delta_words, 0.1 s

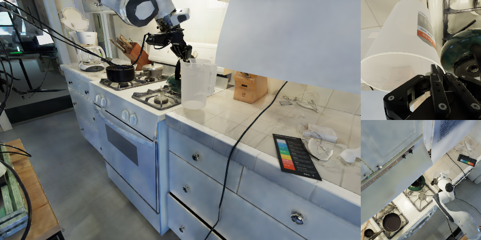R 33 145 823, 43 86 28, -59 3 81, 7. Camera 354, 1 47 88, 100 -2 0

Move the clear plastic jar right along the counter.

R left 2 up 5 near 4 tipaway 0 close 7
